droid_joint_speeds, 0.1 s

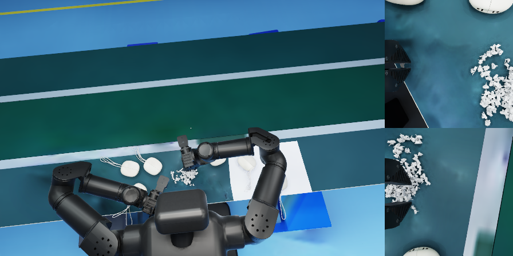R joints -80 -36 104 -117 -155 10 -74, 308 -47 55, 0 0 -100, 17 -99 0, 28. L joints -94 50 -135 -151 134 7 70, 141 116 42, 0 0 -100, -47 -88 0, 8. Camera 51 -48 1270, 37 -2 -93, -11 -99 -2

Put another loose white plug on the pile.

[-0.23, 0.04, 0.16, -0.06, -0.12, -0.08, 0.07, 0.74, -0.01, 0.00, -0.01, 0.00, 0.00, 0.00, 0.00, 1.00]
